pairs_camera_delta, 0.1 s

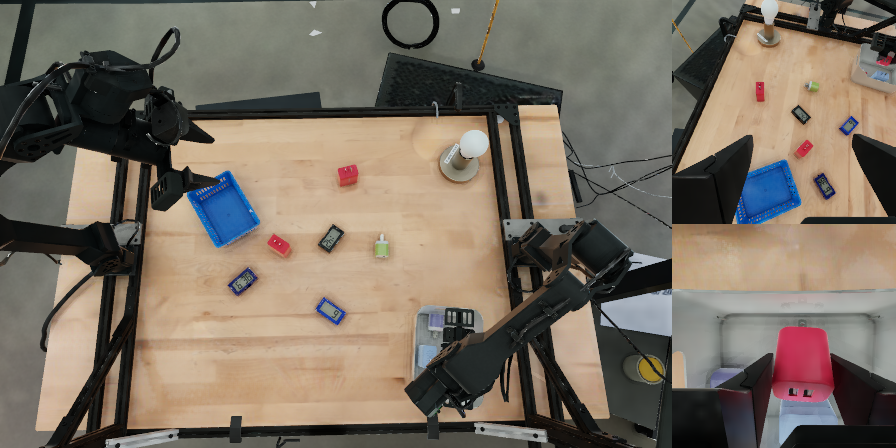R 248 270 885, 25 26 93, -8 97 -24, 35. L -197 -99 670, 68 13 72, 21 91 -36, 69. Camera 996, 1 -26 -97

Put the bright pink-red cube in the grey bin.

R: position x=-1 y=+8 z=+25 rotation rx=+0.1 ry=+0.0 rz=+0.3 grip=-35 | L: position x=+0 y=+0 z=+0 grip=+1
